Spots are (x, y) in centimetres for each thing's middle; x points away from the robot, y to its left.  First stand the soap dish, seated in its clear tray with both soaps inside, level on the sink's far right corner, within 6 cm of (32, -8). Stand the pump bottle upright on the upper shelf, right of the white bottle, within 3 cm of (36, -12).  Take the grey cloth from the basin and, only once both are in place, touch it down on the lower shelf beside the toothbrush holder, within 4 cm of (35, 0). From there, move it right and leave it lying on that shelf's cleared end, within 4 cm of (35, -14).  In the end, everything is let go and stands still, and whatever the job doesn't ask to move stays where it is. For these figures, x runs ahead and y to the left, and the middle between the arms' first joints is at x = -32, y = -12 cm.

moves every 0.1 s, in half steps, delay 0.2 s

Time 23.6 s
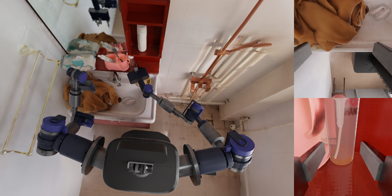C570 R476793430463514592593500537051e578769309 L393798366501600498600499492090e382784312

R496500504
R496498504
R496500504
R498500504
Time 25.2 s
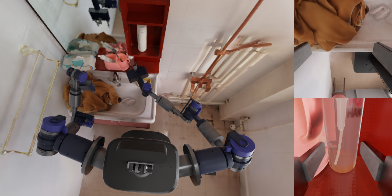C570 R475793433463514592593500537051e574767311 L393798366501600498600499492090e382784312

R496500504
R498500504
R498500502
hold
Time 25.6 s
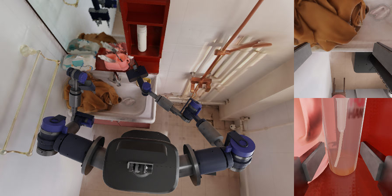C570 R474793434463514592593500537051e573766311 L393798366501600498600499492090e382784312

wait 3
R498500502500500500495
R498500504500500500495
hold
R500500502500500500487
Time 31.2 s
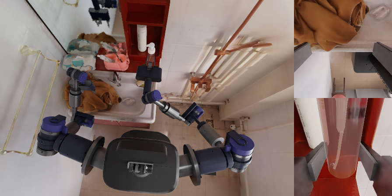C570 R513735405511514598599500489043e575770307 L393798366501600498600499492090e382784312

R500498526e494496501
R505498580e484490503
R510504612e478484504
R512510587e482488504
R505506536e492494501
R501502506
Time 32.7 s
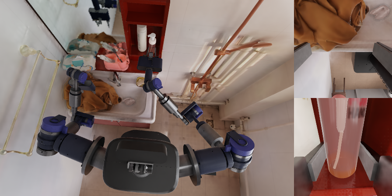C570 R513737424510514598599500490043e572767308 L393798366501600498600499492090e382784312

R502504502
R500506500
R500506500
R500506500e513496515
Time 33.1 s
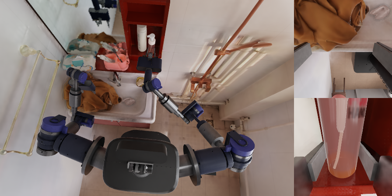C570 R514737424510514598599500490043e573767310 L393798366501600498600499492090e382784312

R500504500e516494517
R502502500
R500506500
R500506500
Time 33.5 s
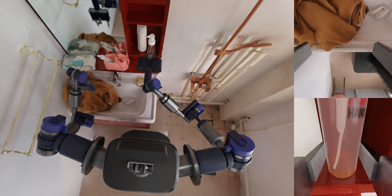C570 R514738424510514598599500489043e574766311 L393798366501600498600499492090e382784312

R500504500
R500506500
R500506500
R500506500
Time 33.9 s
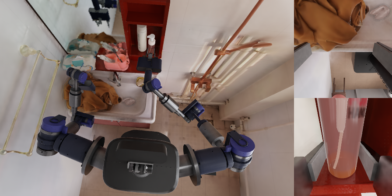C570 R513738424510514598599500490043e575766311 L393798366501600498600499492090e382784312

R500506500e513496513
R502506500e513494513
R500500500
hold
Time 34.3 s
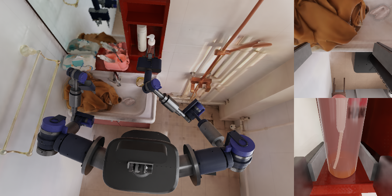C570 R513738424510513599600500490043e576766312 L393798366501600498600499492090e382784312

hold
hold
R502504500500500500514
R502502500500500500514
hold
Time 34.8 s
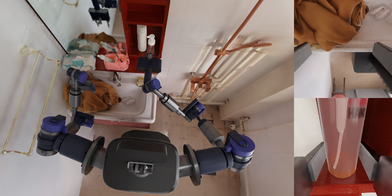C570 R513738424510514599599500490052e576766312 L393798366501600498600499492090e382784312

hold
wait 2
R498484478
R494468456
R493460444
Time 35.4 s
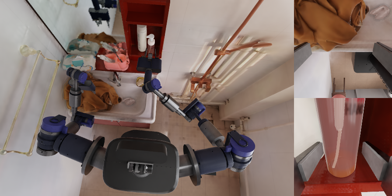C570 R514737421511514598599500489057e575766312 L393798366501600498600499492090e382784312

R492454438
R492452436
R492454434
R491458441e486488505
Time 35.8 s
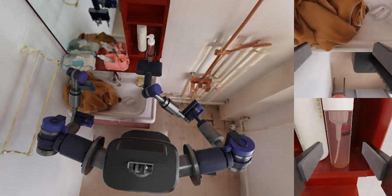C570 R513727408511514598599500489057e573766310 L393798366501600498600499492090e382784312

R493460444e487486509
R497476470
R497494494
hold
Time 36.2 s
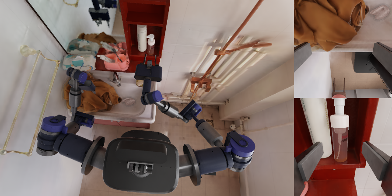C570 R511721399510514599599500490057e570765310 L393798366501600498600499492090e382784312

hold
R521520506492502499500e508504499
R576576523472510499500e526516496
R641642531450518498500e549530490
R690686519434522498500e569540484
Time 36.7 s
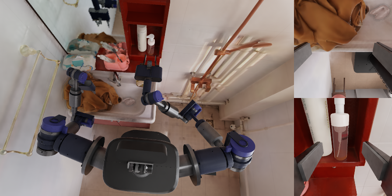C570 R518727401513523596599498487057e573767309 L393798366501600498600499492090e382784312

R710698489426520499500e581542481
R705686459426516503500e584540476
R682652442434510508500e580534475
R635608440451506508500e566526478
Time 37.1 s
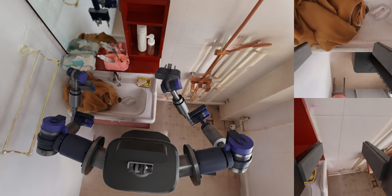C570 R564772398525572564597486478057e589774306 L393798366501600498600499492090e382784312

R581560459472504504500e541514486
R531520485490502501500e518506494
R506504497
hold
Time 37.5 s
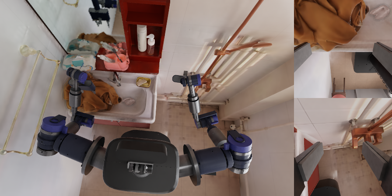C570 R580783391525584549596484478057e597778303 L393798366501600498600499492090e382784312

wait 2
L502504502e502500498
L513516509500492502500e506502495
L527534514499484506500e513506491
L540550519499482508500e521508486
L550564522501478510500e526510482
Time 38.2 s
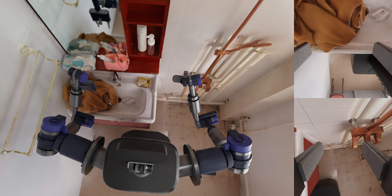C570 R580783391525584549596484478057e598778303 L397802369498600498600502500090e385784310

L560576521501472512500e532510477
L568588518503472516500e538510475
L574596517508472517500e542512470
L579602511512472517500e543510466
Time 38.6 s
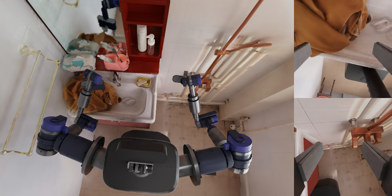C570 R580783391525584549596484478057e598778303 L410820373488599499597512522090e392786305

L585602504516476517500e545510464
L590600500520480516500e549508461
L594596496525482514500e549506461
L597590489527488512500e547504460
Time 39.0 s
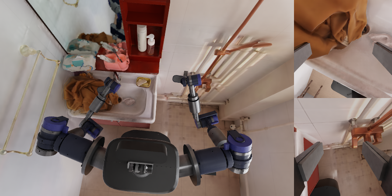C570 R580783391525584549596484478057e598778303 L426839375476597507589519540090e400788299

L599582485527492508500e547502462
L601572481526496502500e545500464
L596560477524500500500e539500464
L590550476522500498500e535498469
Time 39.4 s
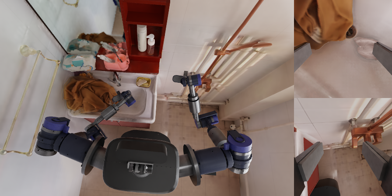C570 R580783391525584549596484478057e598778303 L447857372470592525585514552090e410789291

L582540475520502496500e530498471
L566532478516504495500e522498476
L549522484512504495500e515498483
L529510489506502497500e509498489
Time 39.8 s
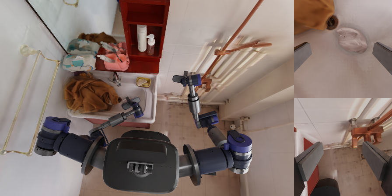C570 R580783391525584549596484478057e598778303 L466867367473587540585502552090e416788285

L512504495e504500496
hold
hold
hold
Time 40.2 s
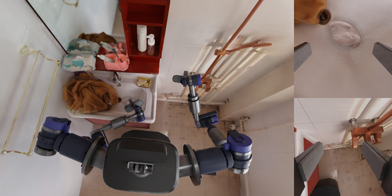C570 R580783391525584549596484478057e598778303 L468868366474587542586501552090e418788284

hold
L497510508500504500500e496502500
L493534529500514500500e490502505
L483562552500526500500e483504510
L475578562500532500500e477504512
L473576557500534500500e479504512
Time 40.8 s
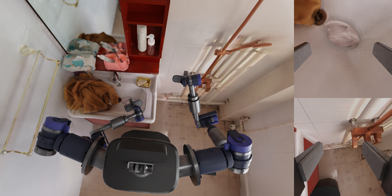C570 R580783391525584549596484478057e598778303 L467876371479587544591501541090e416789285

L476564544500528500500e481504510
L482540526500516500500e489502509
L493514511500508500500e494500503
hold
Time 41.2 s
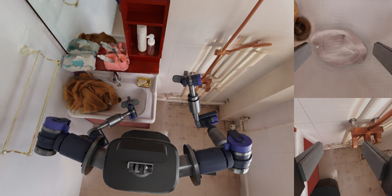C570 R580783391525584549596484478057e598778303 L462890380488588547597501523090e413789286

hold
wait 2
L498502504500492500500
L495504509500484500500
L495508509500488500500
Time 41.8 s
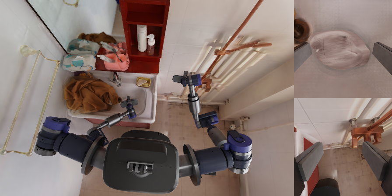C570 R580783391525584549596484478057e598778303 L461890382488587547597501524090e413789287

L497510506500492500500
L498510504500492500500e498494526
L500506504e492496525
L498504502
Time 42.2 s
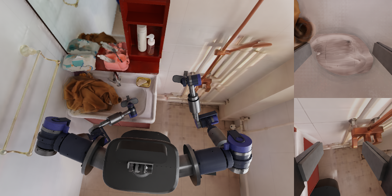C570 R580783391525584549596484478057e598778303 L462891383484587546595500532090e415788290

L498508500
L500508500
L500508500
L500508500e493496517
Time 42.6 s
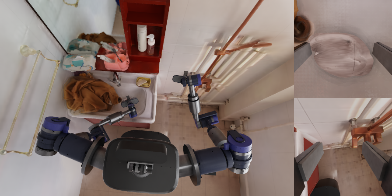C570 R580783391525584549596484478057e598778303 L460893383483587546595501532090e415787294

L500506502e492496519
L498504502
L500504500
L500504500
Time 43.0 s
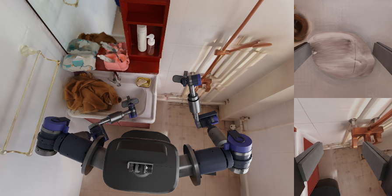C570 R580783391525584549596484478057e598778303 L461894383484587546595501532090e414787295

L500504500
L500504500
L500504500e493496517
L500506500e494496519
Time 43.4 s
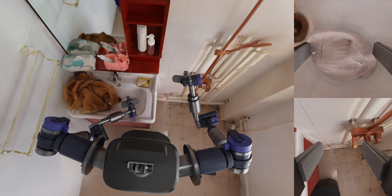C570 R580783391525584549596484478057e598778303 L461895383484587546595501532090e414786296

L500506502
L500504500
L500504500
L500504500
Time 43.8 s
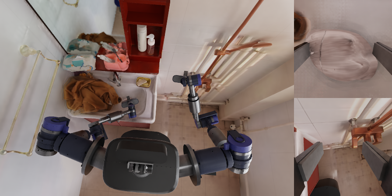C570 R580783391525584549596484478057e598778303 L460896384483587546595501532090e414786298

L500504500
hold
Le495498509
Le495498509
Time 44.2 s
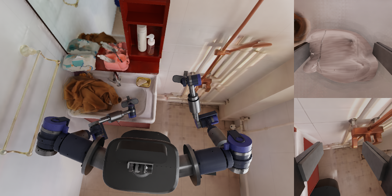C570 R580783391525584549596484478057e598778303 L460896384483587547595501532090e414786299

hold
hold
L500500498500500500460
L500500498500500500460
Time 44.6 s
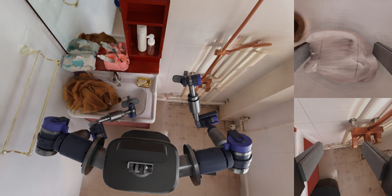C570 R580783391525584549596484478057e598778303 L461896384484587547595500532082e414785299

L500502498500500500460
L500500500500500500460
L500500500500500500460
L500500500500500500460
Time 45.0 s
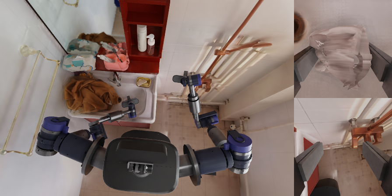C570 R580783391525584549596484478057e598778303 L461896384484587547595500532061e413786299

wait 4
L502474500
L504450500
L510432501500502500490
L512420503500504500490
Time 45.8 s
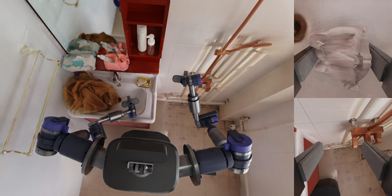C570 R580783391525584549596484478057e598778303 L462891384484587547595500532060e411786299

L521408506502506500490
L525400510502508502490
L529398511502510500490e486494521
L529396513502510500490e488492527
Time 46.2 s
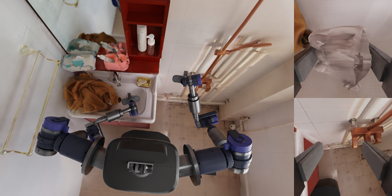C570 R580783391525584549596484478057e598778303 L466872385485587548596501527060e407787299

L529394513502510502490
L529394513502510500490
L529396513502510500490
L531396513502508500490
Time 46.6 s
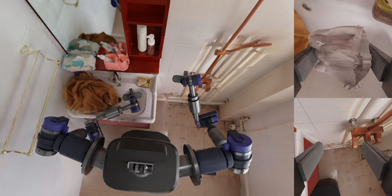C570 R580783391525584549596484478057e598778303 L472849387489586550598501520060e407785303

L529394513502508500490
L529392513502510500490e514478545
L527394514502510500490e517474551
L528394516502510500490
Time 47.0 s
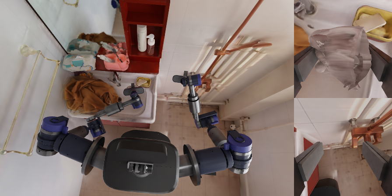C570 R580783391525584549596484478057e598778303 L479824390493585551599501512060e411781311

L524392520500508500490
L526392522500508498490
L522400540
L515408559
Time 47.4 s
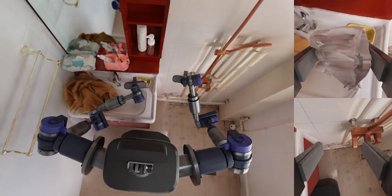C570 R580783391525584549596484478057e598778303 L483804394496585552600501507060e416775321

L510424561e514442567
L507438556e505446560
L501466532
L501490508
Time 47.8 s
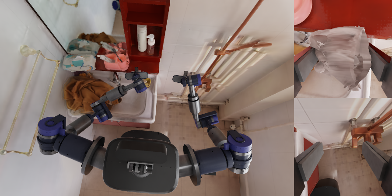C570 R580783391525584549596484478057e598778303 L486788406497585552600500506059e421766331

hold
hold
L502502526e508496499
L507512580e532490497
L510524608e548484496
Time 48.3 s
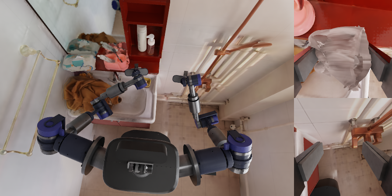C570 R580783391525584549596484478057e598778303 L486788412496586551600501506059e424762334

L509526578e540486494
L506512528e518496496
L500502504
hold
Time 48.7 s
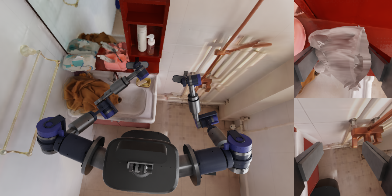C570 R580783391525584549596484478057e598778303 L487792425496586551600500506059e429760333

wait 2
L502502500
L500504500
L500504500
L500504500e481494514
L500504500e476494518
L496506502
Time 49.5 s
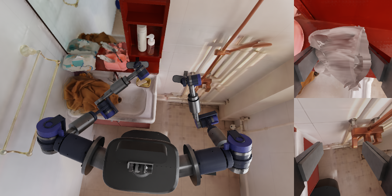C570 R580783391525584549596484478057e598778303 L488793424497586551600501506059e429760334

L500504500
L500504500
L500504500e485496511
L500504500e483494514
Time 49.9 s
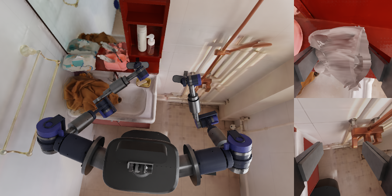C570 R580783391525584549596484478057e598778303 L488793425496586552600501506059e426759336

L498504502
L500504500
L500506500
L500504500
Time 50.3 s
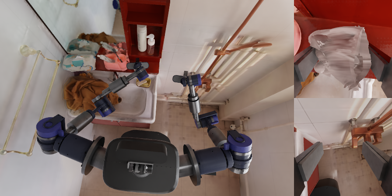C570 R580783391525584549596484478057e598778303 L488794425497585552600500506059e424759337

L500504500e485494511
L498506500e483494514
L500500500
L500500500
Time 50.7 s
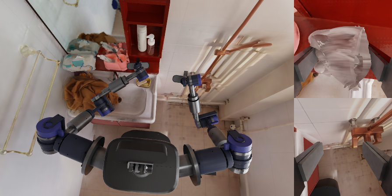C570 R580783391525584549596484478057e598778303 L488794425497585552600500506059e423758338

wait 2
L516502501e514494499
L560502503500504498490e550480494
L604502499500508498490e583466487
L625500489500510500490e599454481
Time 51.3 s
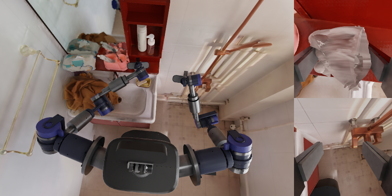C570 R580783391525584549596484478057e598778303 L496795426498585552600500505059e430754337

L613498484500510502490e590456478
L577500483500508502490e561470481
L531500491e521488492
L506500497
